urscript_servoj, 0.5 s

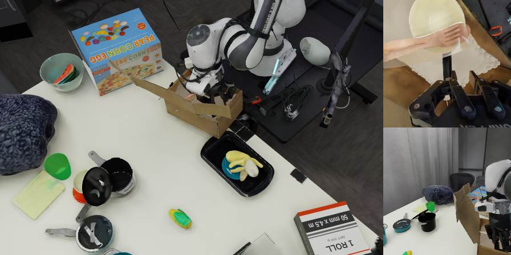R joints -20 -12 30 -158 23 137 -65, 328 81 95, -18 13 -97, -81 54 23, 32. Camera 904 593 1132, -35 -41 -84, -75 66 -1
servoj([-0.3460, -0.2140, 0.5315, -2.7633, 0.4052, 2.3909, -1.1349])
rq_move(162)

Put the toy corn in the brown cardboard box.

servoj([-0.3164, -0.3810, 0.4824, -2.6881, 0.4070, 2.1526, -1.3085])
rq_move(51)
